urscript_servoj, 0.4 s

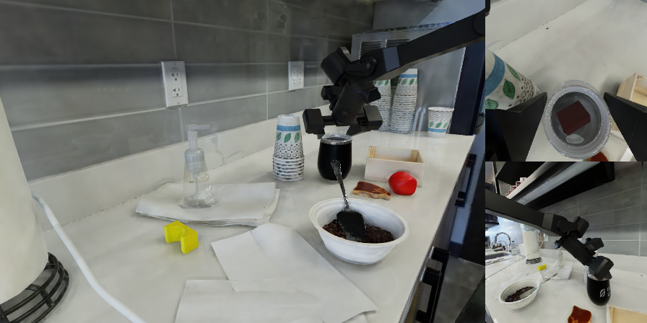R joints -7 111 93 -31 19 20, 506 -116 120, 58 -40 -71, -56 -83 1, 74. Camera 59 535 302, 76 -58 -31, -61 -79 -3
servoj([-0.1168, 1.9331, 1.6217, -0.5443, 0.3337, 0.3460])
rq_move(36)

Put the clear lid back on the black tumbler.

servoj([-0.1168, 1.9333, 1.6222, -0.5451, 0.3337, 0.3460])
rq_move(3)
